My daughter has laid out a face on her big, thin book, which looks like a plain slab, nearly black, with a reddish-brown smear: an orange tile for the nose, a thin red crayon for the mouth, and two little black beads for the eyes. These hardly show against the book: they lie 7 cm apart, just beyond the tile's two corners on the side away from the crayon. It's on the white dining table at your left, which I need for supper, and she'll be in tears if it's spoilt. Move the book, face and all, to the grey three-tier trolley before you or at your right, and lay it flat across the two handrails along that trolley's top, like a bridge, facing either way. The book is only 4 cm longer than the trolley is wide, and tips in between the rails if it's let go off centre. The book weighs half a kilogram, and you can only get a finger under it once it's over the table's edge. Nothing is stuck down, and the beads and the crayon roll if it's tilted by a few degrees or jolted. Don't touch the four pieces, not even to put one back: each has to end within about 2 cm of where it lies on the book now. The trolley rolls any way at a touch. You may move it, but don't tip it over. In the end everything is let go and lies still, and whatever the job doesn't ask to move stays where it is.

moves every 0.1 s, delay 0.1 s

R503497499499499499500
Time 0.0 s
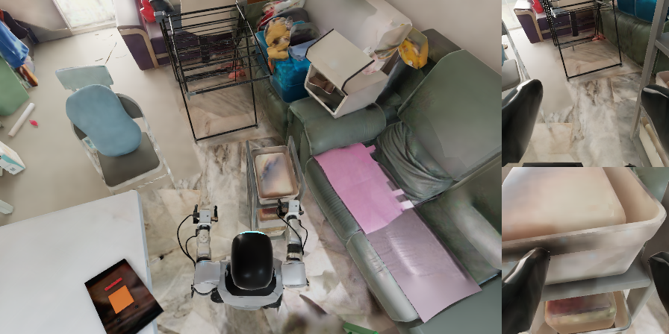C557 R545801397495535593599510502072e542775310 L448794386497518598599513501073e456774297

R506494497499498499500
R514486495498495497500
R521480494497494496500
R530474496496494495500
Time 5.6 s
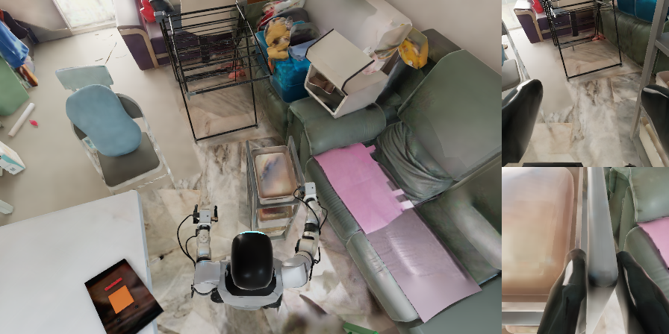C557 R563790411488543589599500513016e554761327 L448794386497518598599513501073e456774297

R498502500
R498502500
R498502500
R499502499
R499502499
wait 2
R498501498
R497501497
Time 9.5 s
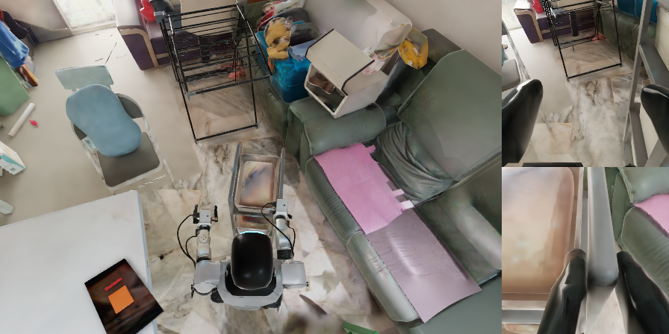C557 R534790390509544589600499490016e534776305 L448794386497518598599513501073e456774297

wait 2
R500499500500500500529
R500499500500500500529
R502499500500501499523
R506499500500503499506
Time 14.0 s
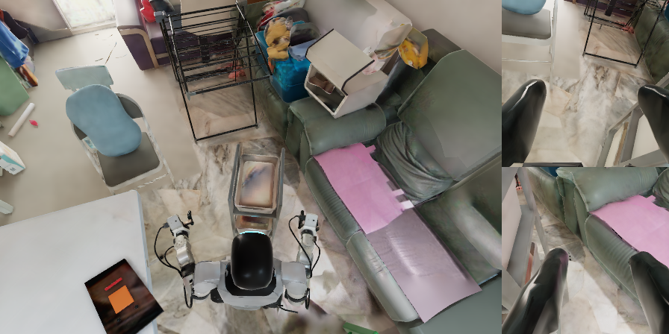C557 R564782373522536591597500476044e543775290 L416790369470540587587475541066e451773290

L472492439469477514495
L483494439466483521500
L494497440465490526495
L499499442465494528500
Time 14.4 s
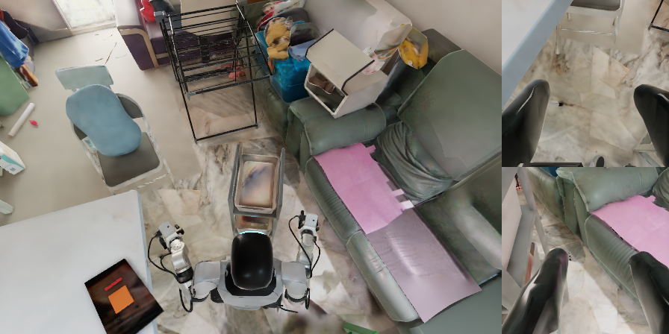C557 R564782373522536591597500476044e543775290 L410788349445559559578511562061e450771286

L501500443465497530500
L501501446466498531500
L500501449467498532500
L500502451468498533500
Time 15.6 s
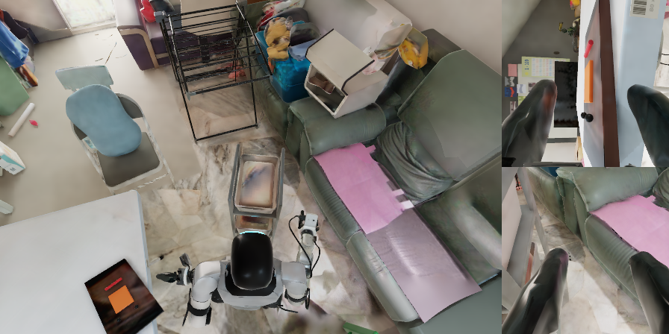C557 R564782373522536591597500476044e543775290 L409792305400507501507600503052e456767272

L495497491495498507500e510502499
L496496494497499505500
L496495497498500504500
L497497496498500502500
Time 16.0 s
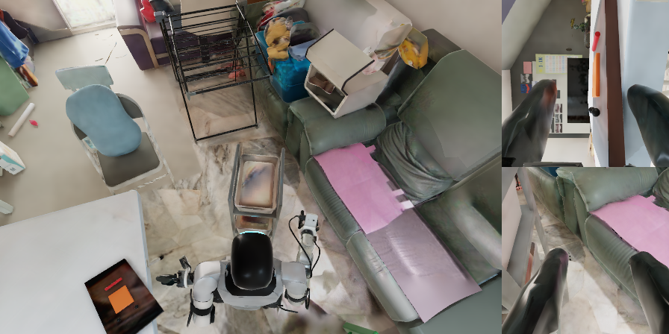C557 R564782373522536591597500476044e543775290 L409792304400503499503600501052e458768273

L498498496
L498498496
L499499498
hold
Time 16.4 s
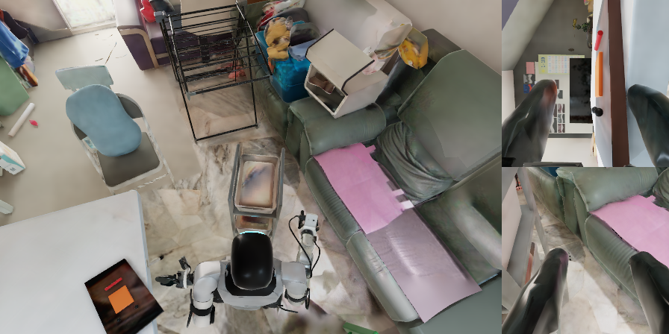C557 R564782373522536591597500476044e543775290 L408791303400502499502600499052e458768272

hold
hold
hold
L501501497
L501503494
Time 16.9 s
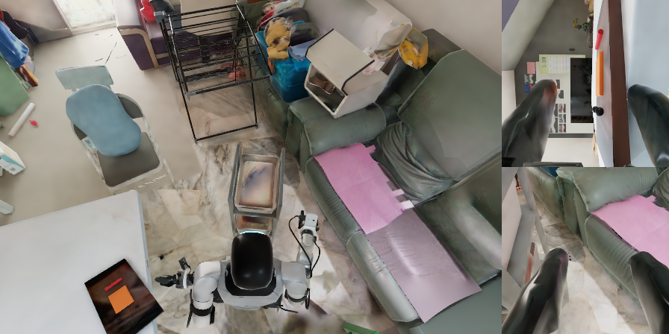C557 R564782373522536591597500476044e543775290 L408791302400502499502600499052e458767271

L502507487
L504510481
L506514474
L507516471e517492486
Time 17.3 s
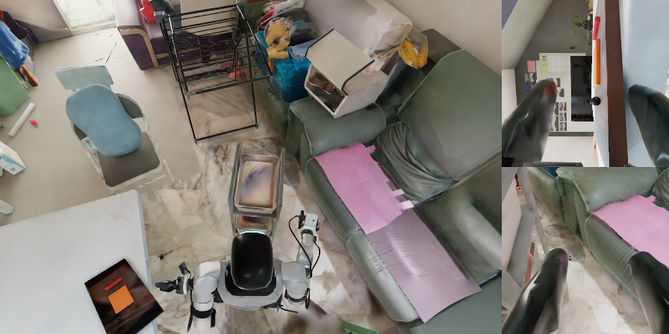C557 R564782373522536591597500476044e543775290 L409794295400501499502600498052e460765268

Re500500500 L506512481e512495492
L504509484
L502509483
Re500500500 L503509484e501496495
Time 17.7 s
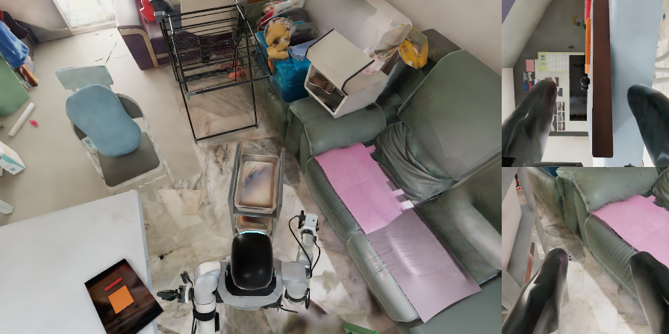C557 R564782373522536591597500476044e543775290 L411798288400501500501600499052e463763265

L503507489
Re500500500 L502505494e499499499
L503506492
L502505494
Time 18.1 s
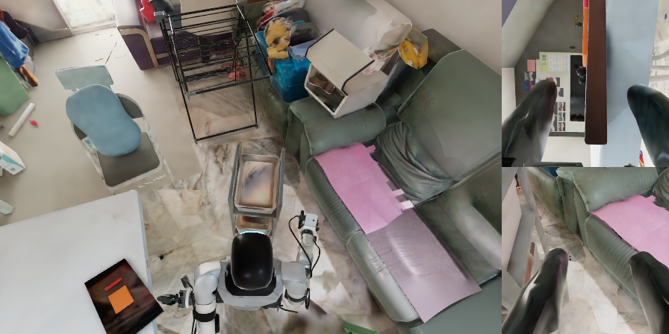C557 R564782373522536591597500476044e543775290 L411799286400500500500600499052e463763265

L502504495
L502503496
L502502497
L502502497
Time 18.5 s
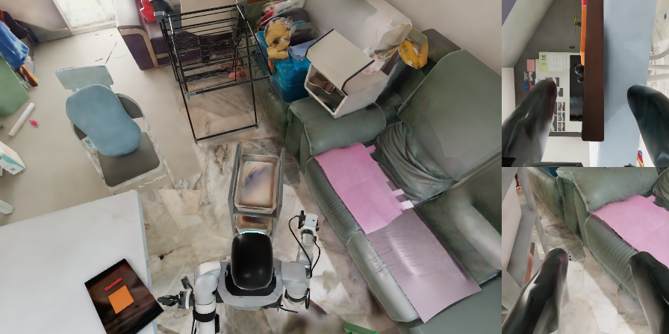C557 R564782373522536591597500476044e543775290 L411799286400500500500600500052e463762264

L502502497
L501502498
hold
hold
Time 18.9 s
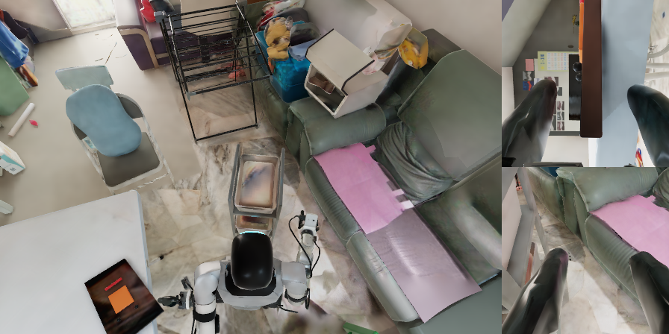C557 R564782373522536591597500476044e543775290 L411800285400501500501600499052e463762264

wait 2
L498500499
L496500499
L490500500500500500491
L484500500500499500491
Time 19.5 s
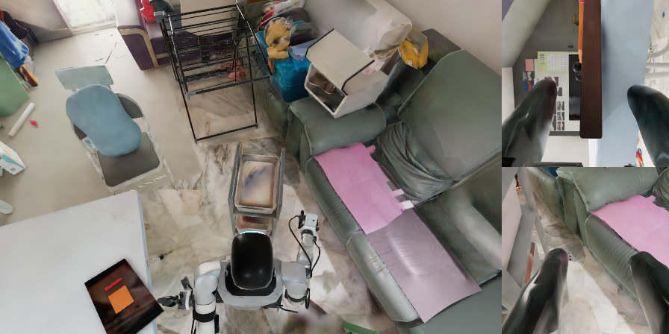C557 R564782373522536591597500476044e543775290 L411800285400502500502600499049e462762264

L481500500501499500488e496502503
L480500499501499500493e497502503
L484498500500500501494
L487497502
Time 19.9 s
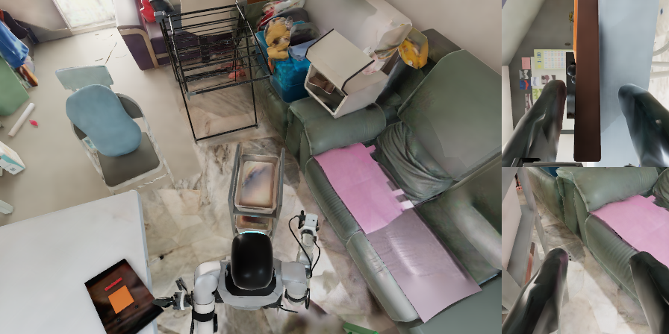C557 R564782373522536591597500476044e543775290 L405801284400503498503600499037e461763265

L493498501
L496498501
L497498501501501501465
L497497502501501501465
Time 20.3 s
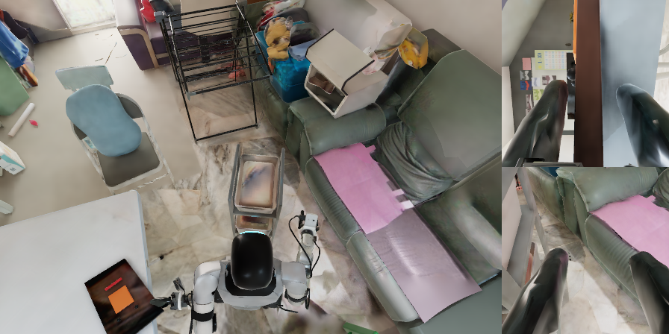C557 R564782373522536591597500476044e543775290 L404800284400503498503600499022e460763265

L497498502501501501479
L498500502500500500483
L498499501500500500483
L499500501500500500483
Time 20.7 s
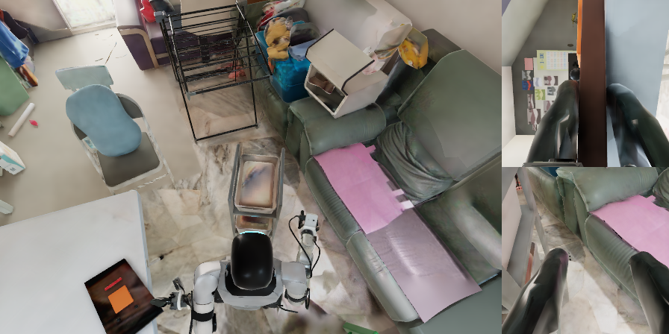C557 R564782373522536591597500476044e543775290 L403800284400502498502600499018e460763265

L500499501
L500498500500501501490
L501498500
L502499501500502501490
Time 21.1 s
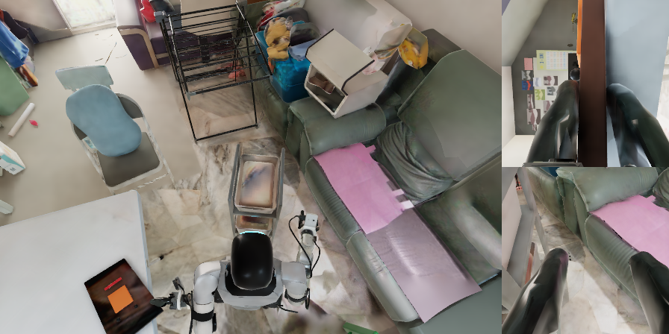C557 R564782373522536591597500476044e543775290 L403800284400502499502600499018e460763265

L504499501500503501490
L506499501500505501490
L507499501500506501490
L508499502500506501490
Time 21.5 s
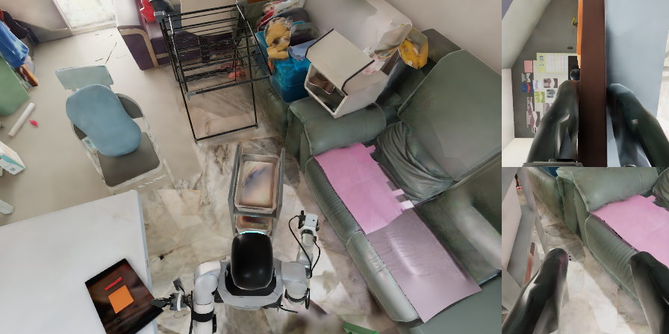C557 R564782373522536591597500476044e543775290 L404800284400502502502600499018e460762264

L508499502500507501490
L509498502500508501490
L509498502500508501490
L509499503500507501490
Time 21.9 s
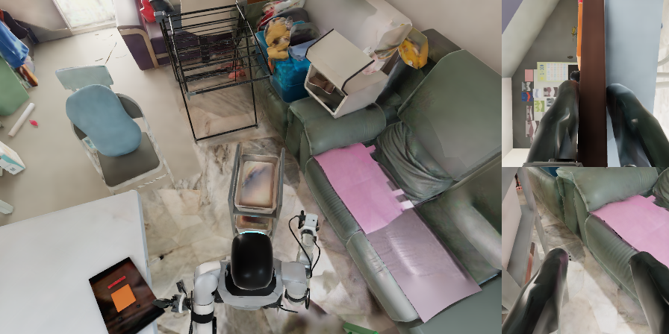C557 R564782373522536591597500476044e543775290 L406800284401502510502600499018e461760262

L507499503500506501490e506498497
L507499502500506501490e507498497
L506499501500505501490
L504499500500504501490
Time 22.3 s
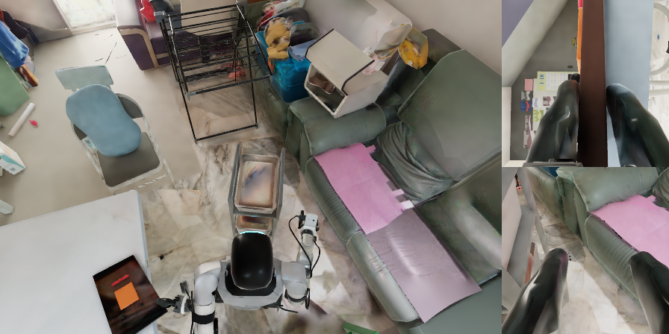C557 R564782373522536591597500476044e543775290 L408800285401502516502600499018e462759261

L503500500
L503501501500502500490
L502500500
L502500500
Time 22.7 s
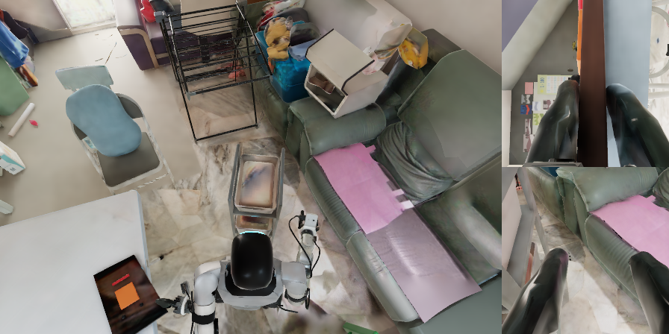C557 R564782373522536591597500476044e543775290 L408800285401502517501600499018e463759261

L502500500500501500521
L502500500500501500521
L502500500500500500518
hold
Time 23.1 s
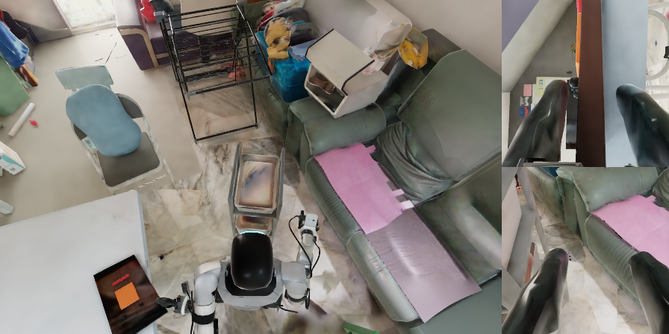C557 R564782373522536591597500476044e543775290 L409800286402502518502600499038e463759261

hold
hold
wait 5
L498500501500498500500
L496500502500497500500
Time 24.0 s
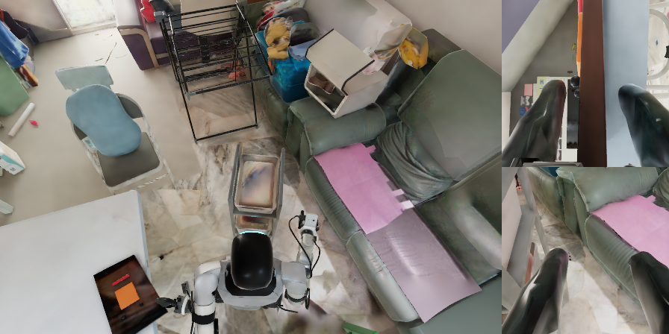C557 R564782373522536591597500476044e543775290 L409800285402502518502600499038e463760262

L492501506500493500500
L488501509500490500500
L485500511500486500500
L483500511500485500500
